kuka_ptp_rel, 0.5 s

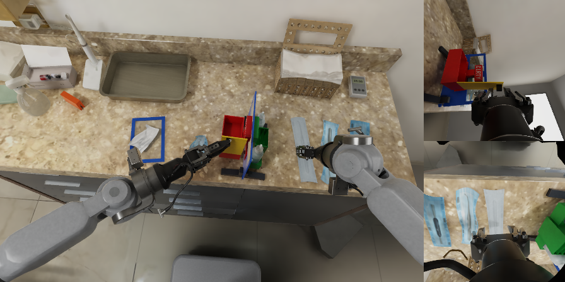R joints -87 -40 63 104 -23 43 -38, 546 -265 38, 50 4 -87, -8 100 0, 66. L joints -91 -24 114 -127 167 9 12, 459 9 218, 53 -85 3, -9 -2 100, 29. Camera 176 24 821, 43 3 -90, 8 -100 0

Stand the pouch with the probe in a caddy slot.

R: PTP_REL {A1 -0.38, A2 -2.84, A3 -3.60, A4 -0.60, A5 -1.78, A6 -2.75, A7 4.67}
R: GRIP(64.7)
L: GRIP(30.0)
